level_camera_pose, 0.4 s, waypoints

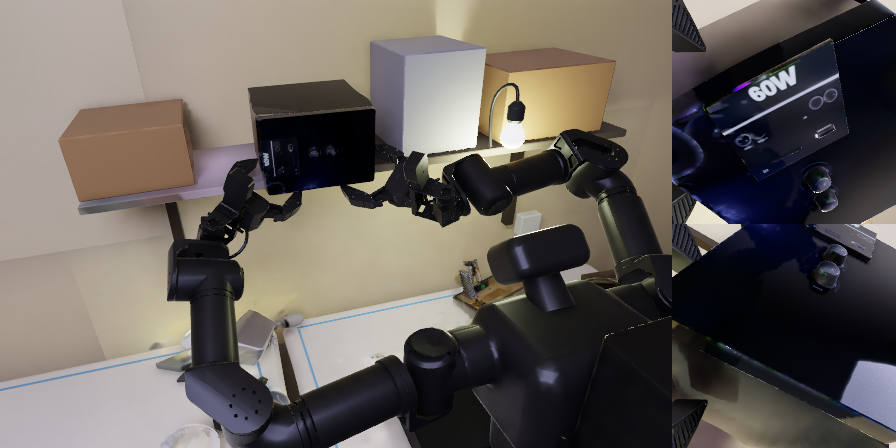R 10 413 1019, -82 -11 57, 54 -48 69, 108. L -141 406 979, 41 -13 90, 82 49 -30, 108. Camera 1060, -2 48 87, 100 4 0
R503603505418489557554452569108 L465601495541487590582549470108

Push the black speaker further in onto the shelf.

R505602495420491559557459571108 L466602485544491589584541463108
